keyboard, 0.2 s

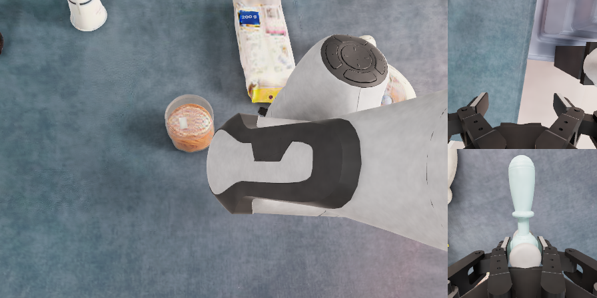R 56 768 331, -22 97 5, -32 -2 -95, 35. L -288 564 156, -1 100 -3, 16 -3 -99, 85. Camera 879, 0 90 43, 100 0 0

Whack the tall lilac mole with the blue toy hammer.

R> a2 f29 s4 x35
